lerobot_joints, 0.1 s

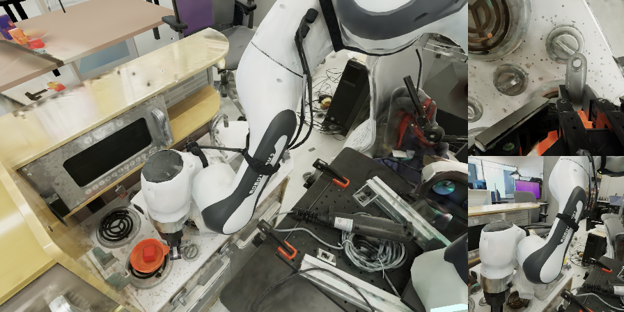R joints -8 61 34 -108 -69 153 16, 507 307 80, 7 8 -99, -85 52 -1, 19. Camera 204 388 755, 46 -47 -75, -71 -70 0
{"j1.pos": -8.0, "j2.pos": 61.3, "j3.pos": 33.5, "j4.pos": -107.6, "j5.pos": -69.1, "j6.pos": 153.0, "j7.pos": 15.6, "grip.pos": 22}

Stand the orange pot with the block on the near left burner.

{"j1.pos": -6.7, "j2.pos": 65.0, "j3.pos": 33.1, "j4.pos": -103.8, "j5.pos": -68.3, "j6.pos": 152.7, "j7.pos": 15.1, "grip.pos": 0}
